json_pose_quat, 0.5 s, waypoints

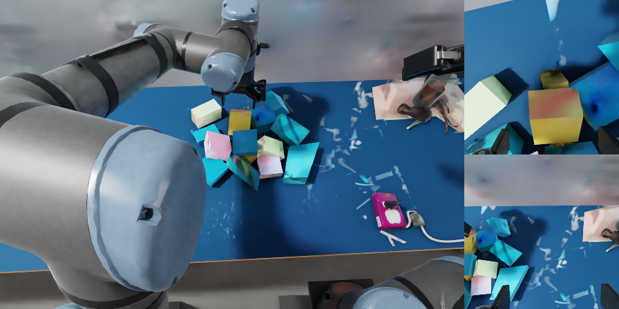R 372 -348 425, 48 -2 -87, -1 -100 2, 88. L 560 -51 102, -1 -1 -100, -20 -98 2, 87. Camera 61 -3 774, 45 -3 -89, -5 -100 1
{"right": {"position": [0.372, -0.348, 0.425], "rotation": [0.011, 0.968, -0.001, 0.250], "gripper": 0.088}, "left": {"position": [0.560, -0.051, 0.102], "rotation": [0.008, 0.995, -0.099, -0.005], "gripper": 0.087}}

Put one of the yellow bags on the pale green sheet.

{"left": {"position": [0.557, -0.057, 0.050], "rotation": [0.001, 0.998, -0.065, -0.003], "gripper": 0.088}}
